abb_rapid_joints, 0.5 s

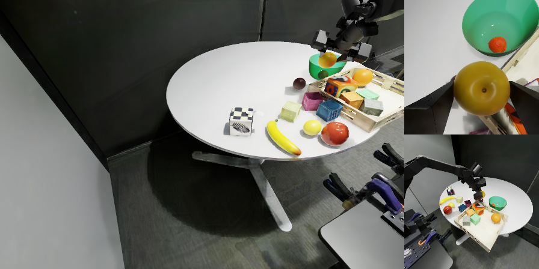R joints -17 126 102 -29 4 32, 536 -176 159, 55 -25 -80, -69 -67 -26, 55. Camera 42 543 527, 68 -22 -70, -41 -91 -10
MoveAbsJ [-16.9,125.9,101.6,-29.3,4.5,32.1], vmax, fine, tool0;
g_MoveTo 55.2;

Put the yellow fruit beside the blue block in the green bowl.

MoveAbsJ [-24.8,146.7,123.4,-16.1,0.6,1.6], vmax, fine, tool0;
g_MoveTo 15.4;
